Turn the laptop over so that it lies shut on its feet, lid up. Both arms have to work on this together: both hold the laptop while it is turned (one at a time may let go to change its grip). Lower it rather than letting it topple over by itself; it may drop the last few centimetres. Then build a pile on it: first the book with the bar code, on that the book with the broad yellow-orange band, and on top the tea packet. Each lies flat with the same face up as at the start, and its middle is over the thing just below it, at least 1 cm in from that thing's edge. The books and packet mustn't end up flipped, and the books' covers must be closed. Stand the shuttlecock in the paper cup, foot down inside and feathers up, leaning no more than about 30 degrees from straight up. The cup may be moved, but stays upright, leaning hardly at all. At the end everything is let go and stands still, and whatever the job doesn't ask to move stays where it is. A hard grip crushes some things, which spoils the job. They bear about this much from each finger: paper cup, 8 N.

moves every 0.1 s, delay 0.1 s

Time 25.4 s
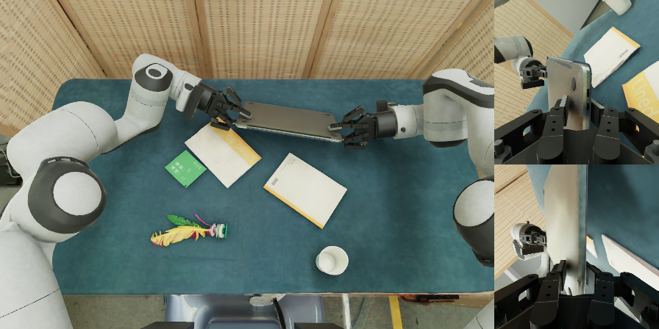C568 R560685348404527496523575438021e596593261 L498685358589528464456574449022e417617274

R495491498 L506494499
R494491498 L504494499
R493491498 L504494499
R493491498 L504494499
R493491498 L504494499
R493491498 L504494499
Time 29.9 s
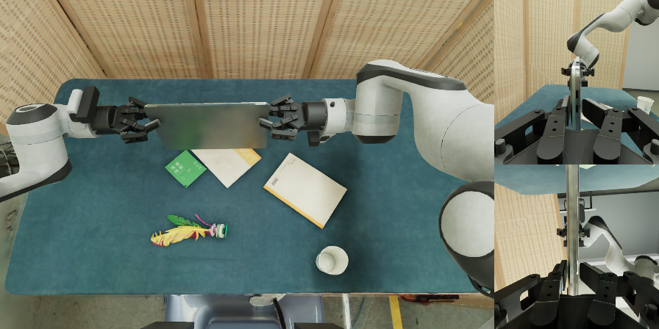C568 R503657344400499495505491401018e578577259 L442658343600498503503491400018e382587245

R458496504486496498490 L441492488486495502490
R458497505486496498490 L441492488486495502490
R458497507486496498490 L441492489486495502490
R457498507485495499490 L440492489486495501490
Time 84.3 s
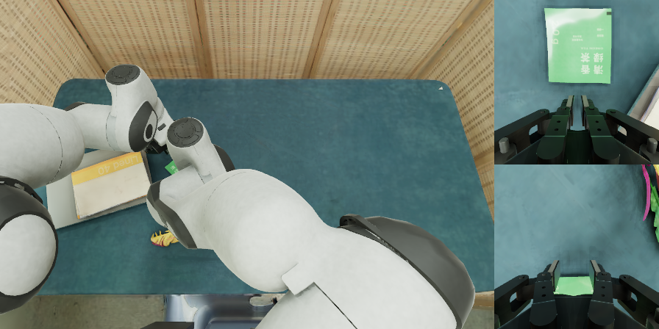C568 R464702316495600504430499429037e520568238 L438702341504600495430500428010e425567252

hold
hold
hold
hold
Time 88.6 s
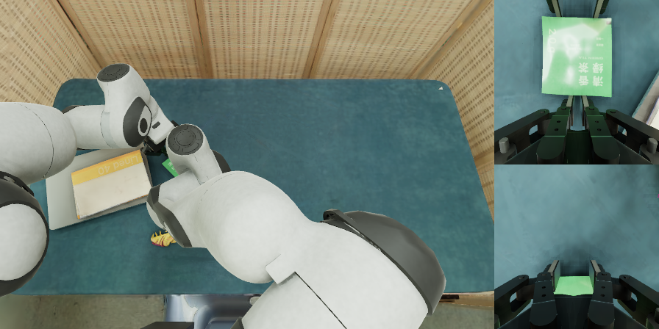C568 R460705320490599511429501429037e517571239 L438703340513599489431501427010e421569254

R493457504502498503500 L511463487497501499500
R496459501501498502500 L510465488497500499500
R497470501 L511476487497500498500
R498481501 L511487487497500498500
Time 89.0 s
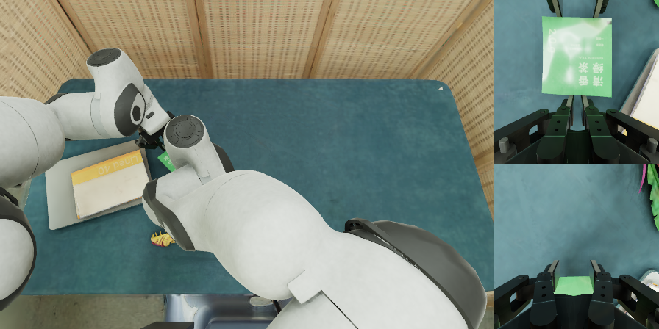C568 R459695320487598512429500429037e521566236 L438694341513599489431501428010e421565250

R498491501 L511495487
R497496502 L511499488
R497498503 L510500489
R497498503 L510500489
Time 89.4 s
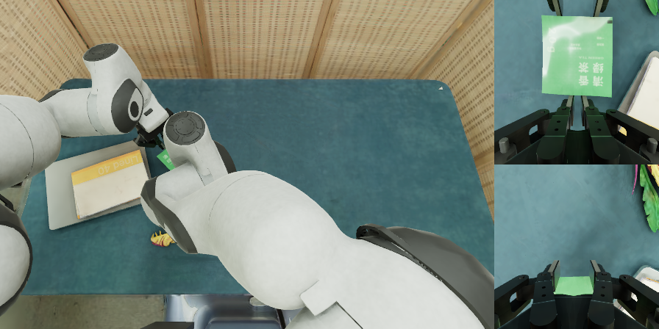C568 R460692320487598512429499430037e522564235 L438691341513598488431500428010e422564249

R496497504 L509500490
R496497504 L509500490
R496497505 L508499491
R495497505 L508499491
R495496505 L508499491
R495496505 L508499491
R495496505 L508499491
R495496505 L508499491
R495496505 L508499491
R495496505 L508499491
R495496505 L508499491
R495496505 L508499491
R486496507502496501500 L504499486499497500500
R477495509502493501500 L500498480499495500500
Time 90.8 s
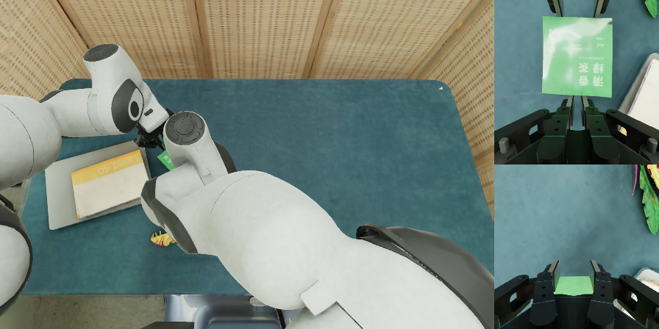C568 R460692319487599512430499429037e522564235 L438691340514598487431500428010e422564248

R466494507502488501500 L488497475499490500500
R456493507502485501500 L477496472500486500500
R448493507502482501500 L469496471500482500500
R444495507502481502500 L465496470500480501500
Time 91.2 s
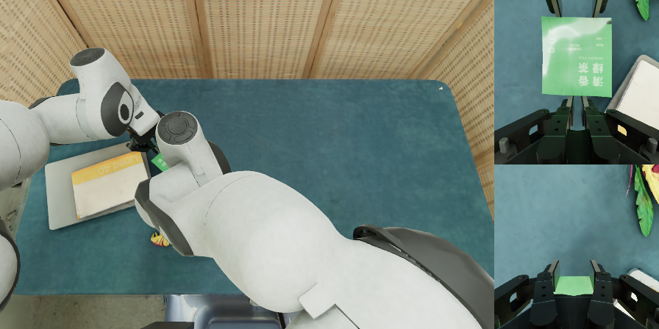C568 R455691317487599510437500423037e522564235 L432691336516598488437501423010e420562246

R445498508502482502500 L468496472500481501500
R445500508501481502500 L469496473500480501500
R445501508501481502500 L470496474500480501500
R446501507501482502500 L472495475500480502500
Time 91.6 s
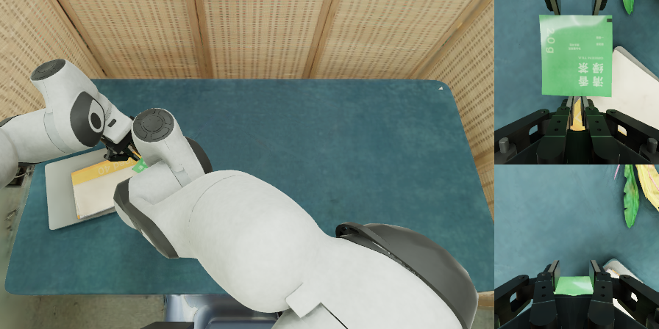C568 R444689316485599508451500413037e519566236 L418690330518598490451501413010e417559241

R444501507501481502500 L472495475500480502500
R442501506501481502500 L472494476500479501500
R443501506501481502500 L473494477500480501500
R441501505501481503500 L472495477500479501500
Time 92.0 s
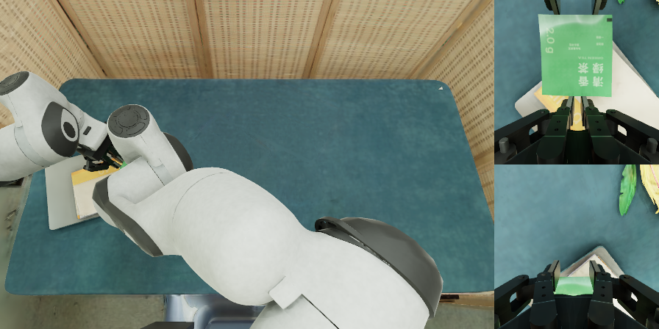C568 R433688315485599505468500405037e516570238 L405689324520598493467500406010e415556236

R439502504500481503500 L472495477500479501500
R440503503500482503500 L474495479500480501500
R441512503500481503500 L475504480500479501500
R441522503500480503500 L477512481500478501500
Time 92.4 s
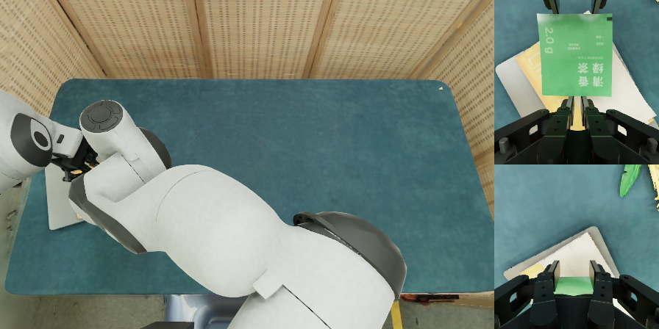C568 R422686314484599503485500401037e512576240 L392689318521598497484500401010e413555233

R451523503500484503500 L488513486500482501500
R463528504499488503500 L497517491500486501500
R473530505499491503500 L505521497500489501500
R480528506500494503500 L509523501500492501500
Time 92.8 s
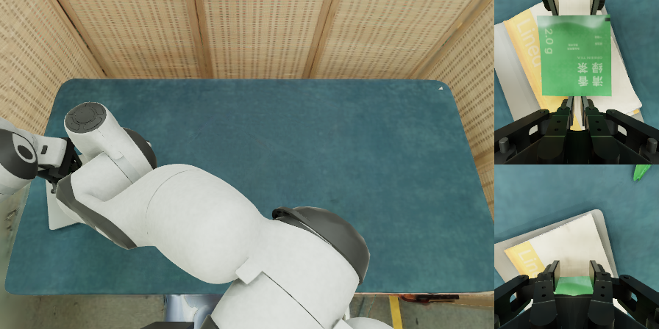C568 R414691313484599500501500400037e508583243 L384692313520598500500500400010e411555232

R484525505500496503500 L508524502499494501500
R485521504500498504500 L506522503499496500500
R486519504500499504500 L504520504500497501500
R486513504500500505500 L503515505500497501500
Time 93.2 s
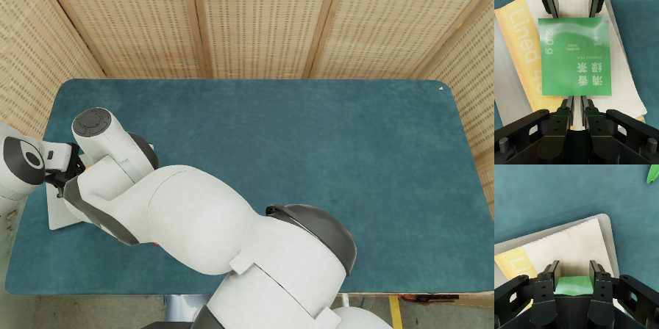C568 R414698314485599499504499400037e507588245 L384698312521598500503500400010e410557234

R487509504500500505500 L502513505
R488509504501500504500 L501513505
R488509504501500504500 L500513505
R490509504501500504500 L499513505
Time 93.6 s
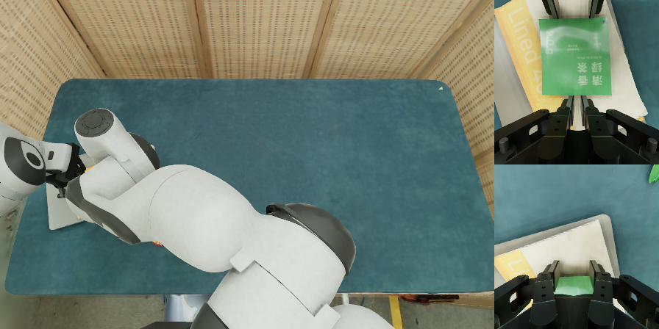C568 R414699314485599498504499400037e507588245 L384698312521598501503500400010e409557234

R492508504501500504500 L497512505
R494506504501500504500 L494510504
R497504504501500504500 L492508504
R499503504501500504500 L490506504
R502501504501500504500 L488505504
R505498503500500503500 L485502503
R508495502 L483500503
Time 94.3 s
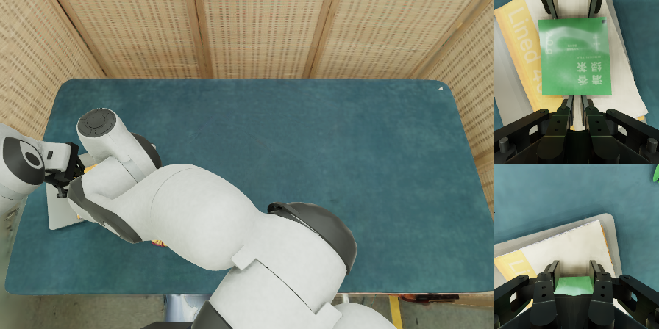C568 R414699315483599499505500400037e507588246 L384698312521598501504500400010e409557234

R511493500 L481497503
R514492499 L479494503
R518491497 L476490503
R520490497 L473488502
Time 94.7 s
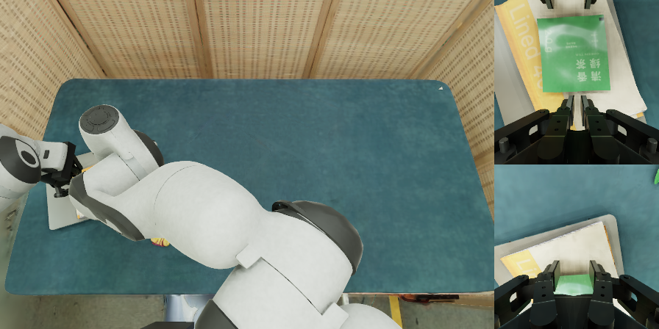C568 R415696316482598500504501400037e509586246 L382697312521598501505499400010e409557234

R521476496 L473473502
R520462496 L474458501
R516467494 L478462500
R514478492 L482471499501500503500
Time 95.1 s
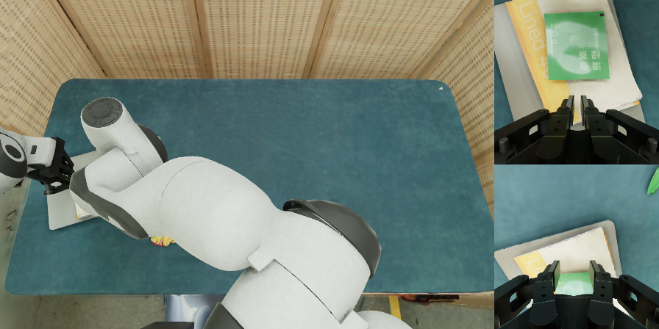C568 R418689317481598501504502400037e511582245 L378691313522597500506499400010e409556232

R512492490 L486484498501500503500
R511503491497499499500 L488493497
R510507492497499499500 L489497497
R508505495 L489498497
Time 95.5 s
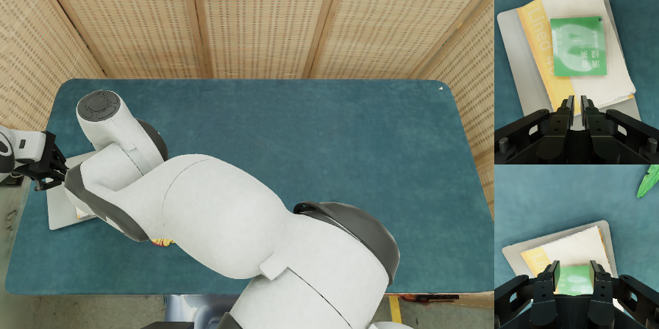C568 R420685316481598501505502400037e514577243 L377686313522598501506500400010e410554230

R505501498 L490498498
R501497499 L492497499
R499496500 L496497501
R499497499 L498498502
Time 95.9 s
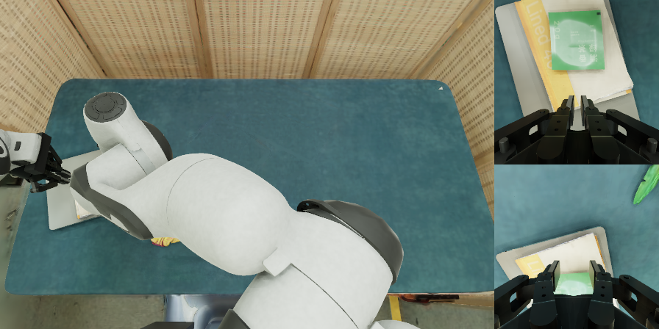C568 R422686315482598499505500400037e514577244 L374686312521598501506500400010e410554229

R499499500
hold
hold
hold
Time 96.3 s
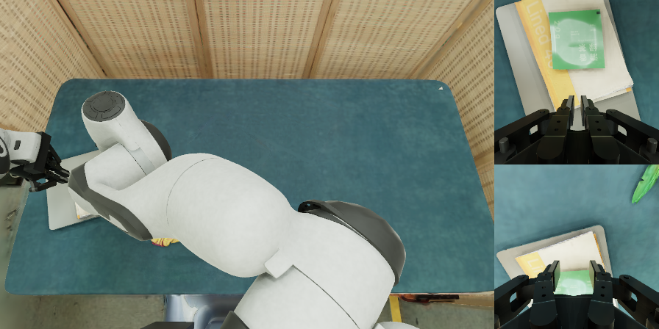C568 R421685315481598499505500400037e515577243 L374685312520598501505500400010e411554229

hold
hold
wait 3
R512495495497504498500 L499493494497499495523
R524488488493508496500 L498485488496499490523
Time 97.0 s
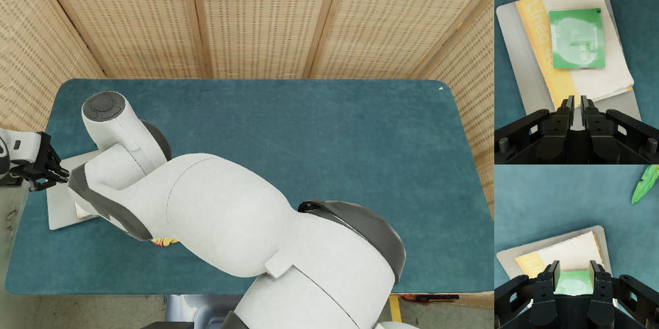C568 R422686315482598499505500400037e515576243 L374685312520598501505500400011e411554229

R534482483491511495500 L497478484494499485520
R542479479490513493505 L496472484494499482533
R547480476489514492505 L496470484495500479524
R543484476490514492500 L498473488496500480522
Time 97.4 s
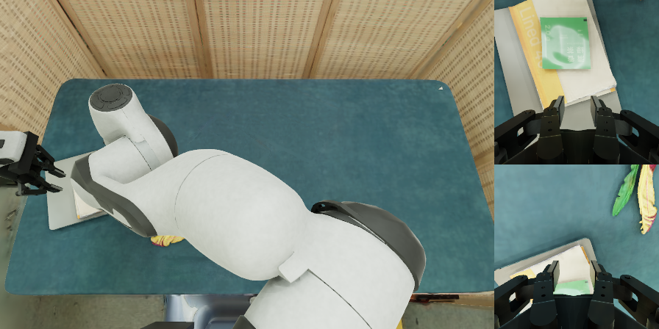C568 R430683311486599491497490401040e518573242 L373681307530595494507492401037e409554228

R544490475490515491500 L499476489496500478536
R545495474490516489500 L500479491496500476527
R536497478492513491500 L500485496497501479522
R536501479491514490500 L499488498496501477525
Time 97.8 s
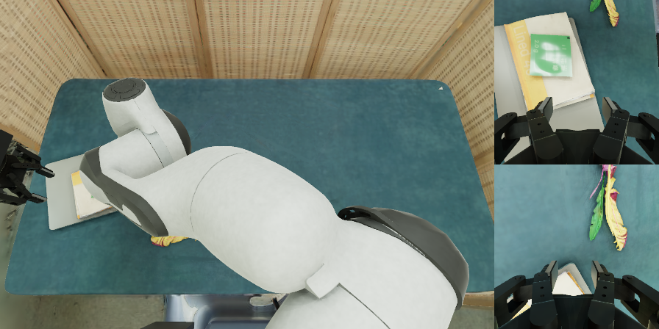C568 R442680305494598481483480403042e522567239 L372674301546588488507484402065e406555227

R534503480491515489500 L500489500496501476515
R528503485493513491500 L501491503497501479506
R524505487493513490505 L500493505498500479500
R521505488493513490505 L501493506498500479500
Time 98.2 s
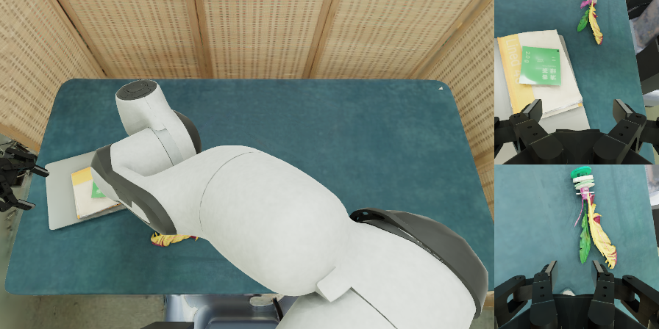C568 R451682300501596472470474408042e523566239 L372671298560578483504475403085e399560230

R519505489493513490500 L501493507498500479500
R513505494496510493500 L500493508500500483500
R510506496496510492500 L499494509502500488500
R508507497496509492500 L500494509503500491500
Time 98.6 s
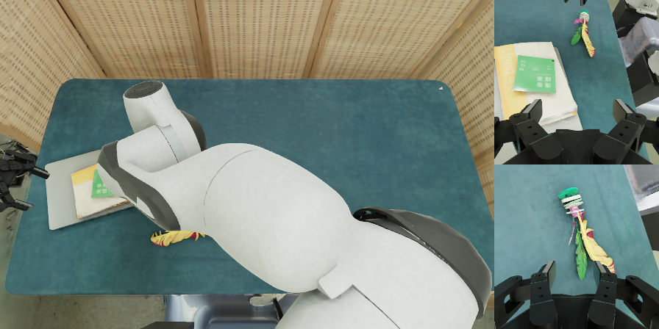C568 R457683296506594466459471413047e524566239 L372671298570568479501470405085e394565234

R507508497495510491500 L501492508503500493500
R505508499496509491500 L502491507504500493500
R502507502497508493500 L503491506504500494500
R501507503496510490500 L502494505503500495500
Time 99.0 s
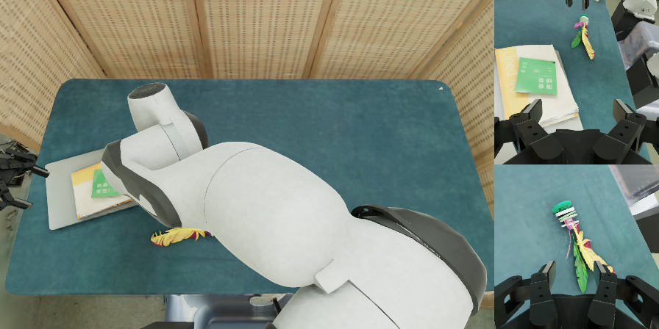C568 R461684294510591460451470418047e523567240 L372671299572566479500470405085e392567235

R501507503494513486500 L501497503502500496500
R499506504495511488500
R496506507497508492500
R494505507499505495500
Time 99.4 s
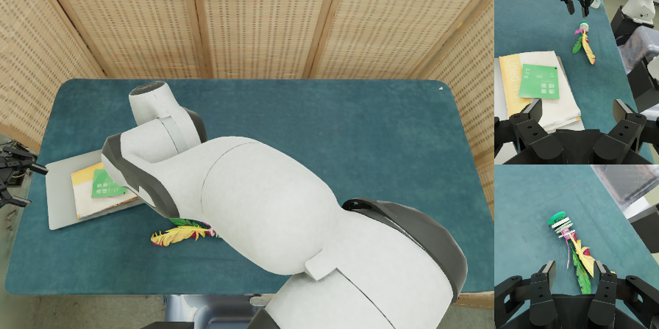C568 R463685293514588454441470425047e522570242 L372669299575564481499472404085e391568235

R493503506500503496500
R494502505501502497500
R494502505501502497500
R495502504
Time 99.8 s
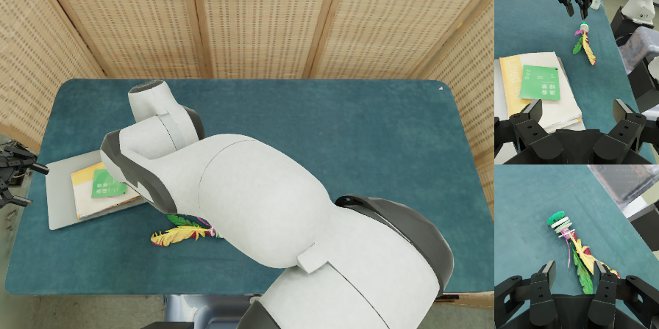C568 R462686293515587453439471427047e521572244 L372670300575563481498473404085e391568235

R497502503
R499502503
R501501502
R502500501
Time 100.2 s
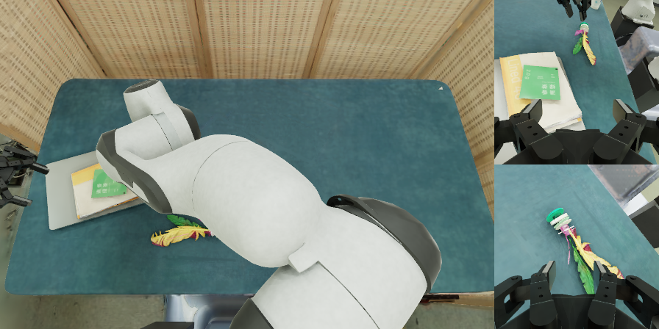C568 R461686294516587453437472427047e519573244 L372670300575563481498473404085e391568235

R502499500
hold
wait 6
R504511496501498501482
R507521494501496501482
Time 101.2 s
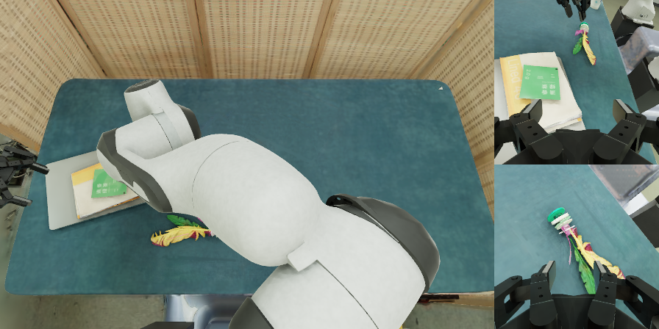C568 R461687294516587453437472427045e519574244 L372670300575563481498473404085e391568235

R508528492501495501485
R507531492501496501494
R505530493501497501500
R503527495501497502500
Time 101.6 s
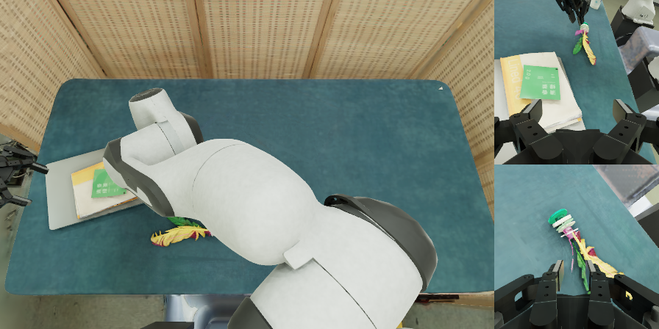C568 R463692292518586453438472426028e519574244 L372669300575563481498473404085e391568235

R502523496502497502500
R501519497502498502500
R500514498502498502500
R500513498502498502500
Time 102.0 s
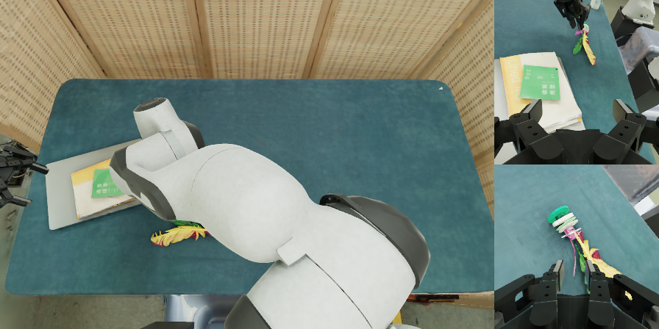C568 R464697291519586453439473426027e518575245 L372670300575563481499473404085e391568235

R500514499501498502500
R500516498501498502500
R500516499501498502500
R499514499501498502500
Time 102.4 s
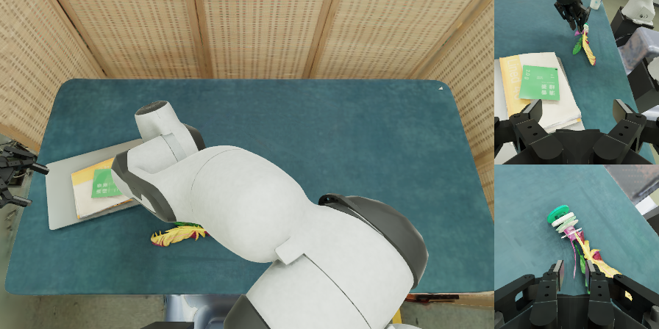C568 R464699290519586453439473426027e518576245 L372669300575563481499473404085e391568235

R499511500502498502500
R499508501502498502500
R499507501502498502500
R499507501501498502500
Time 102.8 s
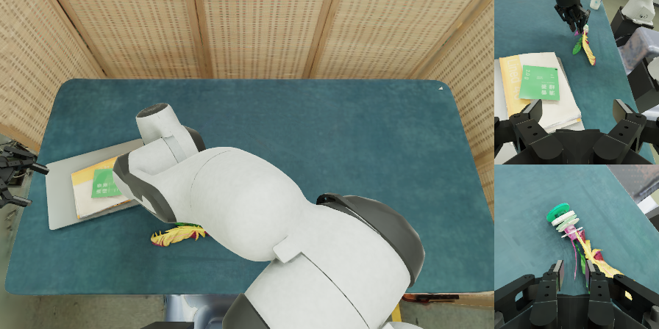C568 R464700290519586453439473425027e517576245 L372669300575563481499473404085e391568235

R500506500
R500504500
R500503500
hold
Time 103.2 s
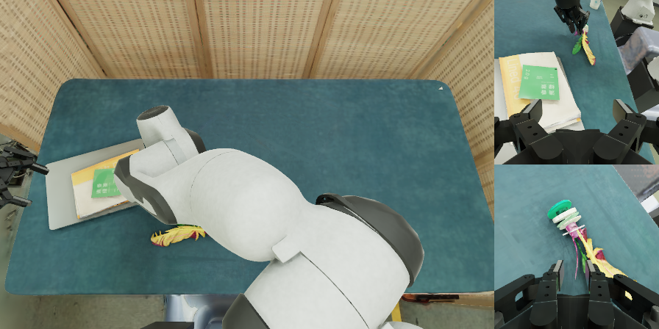C568 R464702290518587454441473424027e517576245 L372669300575563481499472404085e391568235

hold
hold
hold
R500499501500501500473
R500499501500501500473
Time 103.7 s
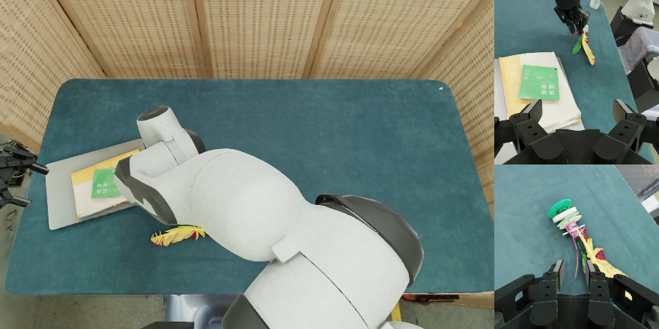C568 R464702290518587454441472424026e517576245 L372669300575563481499472404085e391568235

R500499501500501500476
R500499501500501500486
R500499500500501500495
hold
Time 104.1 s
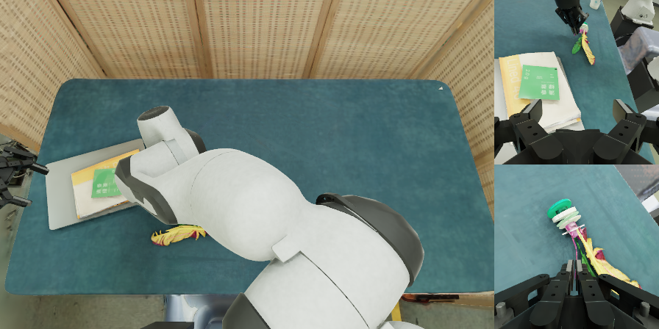C568 R464702290518587454441472424003e517576245 L372669300575563481499472404085e391568235

hold
hold
hold
hold
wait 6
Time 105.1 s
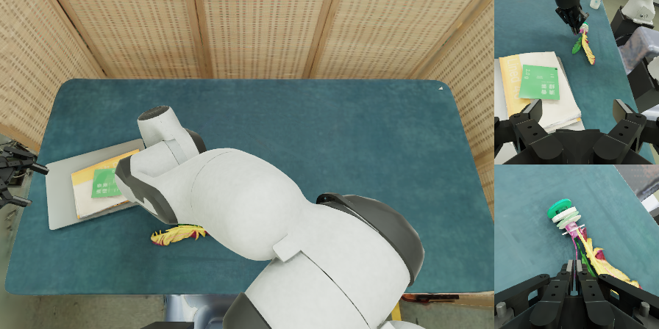C568 R464702290518587454441473424003e518576245 L372670300575563481499472404085e391568235

R507479498
R514458497
R521438494498500508497
R527425490496499516497
R535423486495499523497
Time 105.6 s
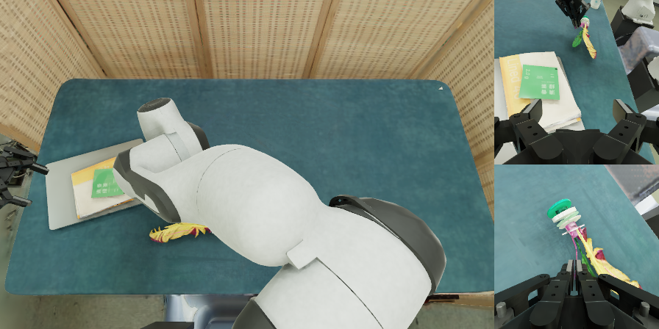C568 R466693291515588455441471425003e522571243 L372670300575563481499472404085e391568235

R542427481494498526497
R547443478495498525497
R548457475496498524497
R544469474496498521497
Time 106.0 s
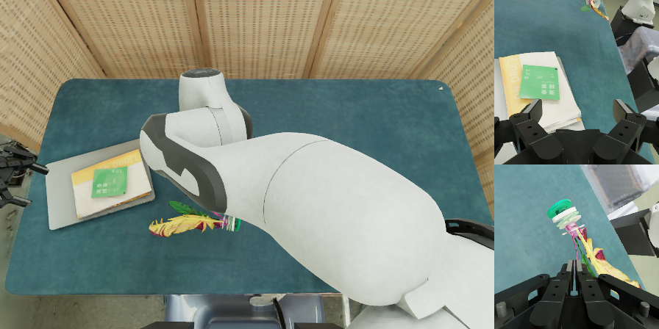C568 R476673291494587451449455426003e536557234 L372670300575563481499472404085e391568235

R543479474497498521497
R544485476498498521497
R543488478499498521497
R545488480500499521497
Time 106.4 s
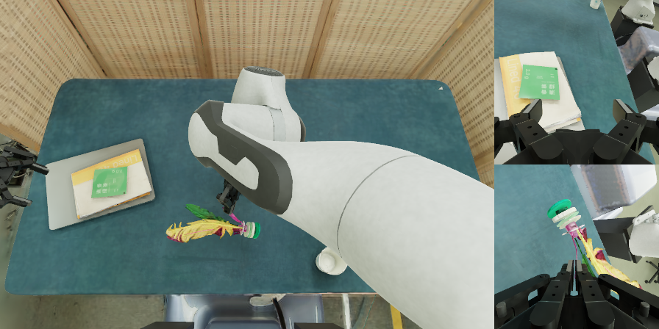C568 R489667286478583449459444428003e546550226 L372670300575563481499472404085e391568235

R545488481501499522497
R542487481501499522497
R542486480501499522497
R541485480502500523497
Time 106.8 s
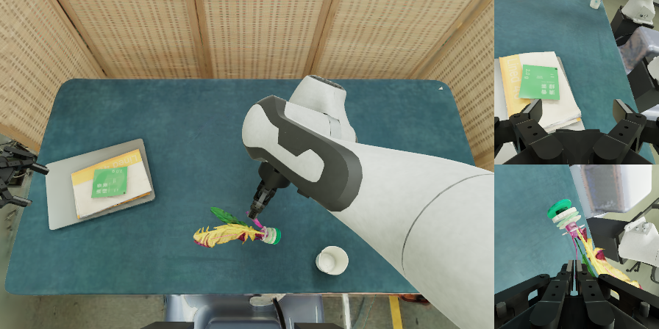C568 R504665283463578449469438428003e552547220 L372670300575563481499472404085e391568235

R538485482502500522497
R539484483503500523497
R539484483503500523497
R536484485503501522497
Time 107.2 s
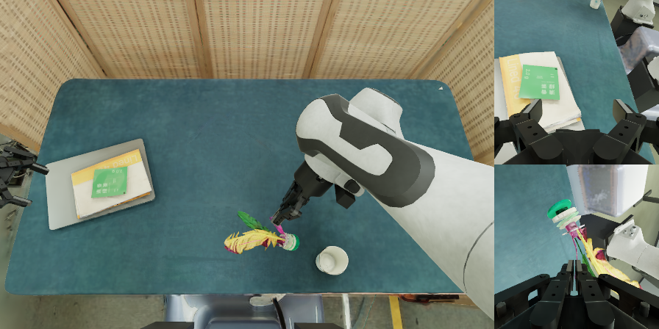C568 R517663279449570450480434427003e558545216 L372670300575563481499472404085e391568235

R537485485504501523497
R537484486504502524497
R534485487505502522497
R535486488505502523497
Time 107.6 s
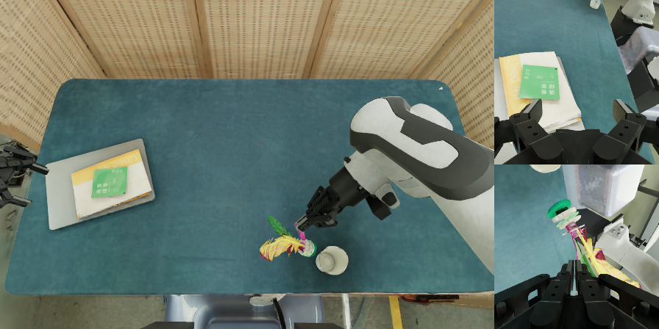C568 R530660275436560453491433426003e562545214 L372670300575563481499472404085e391568235

R537487488506503523497
R533489490506502522497
R534494492506503522497
R532498493506503522497
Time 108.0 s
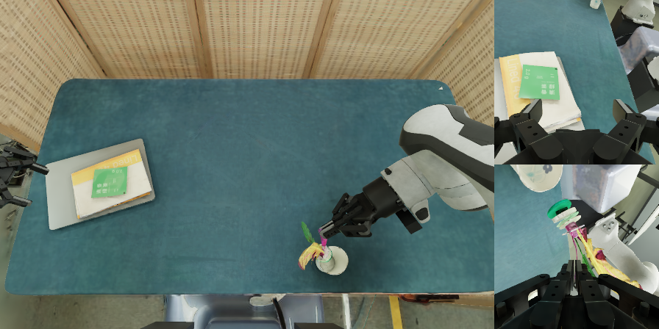C568 R542657271424550458501436423003e566545214 L372670300575563481499472404085e391568235

R530500495505503520497
R523500499504502517497
R519501502504502515497
R516501505504502513497
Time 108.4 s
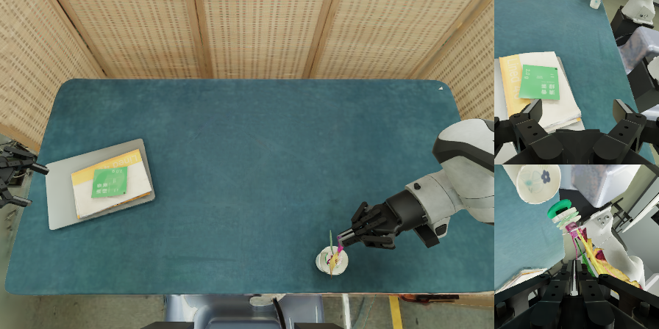C568 R551658268416539462508439421003e569547218 L372670300575563481499472404085e391568235

R514501505504501512497
R514500505504501512497
R513499505504501511497
R512499505503502510497
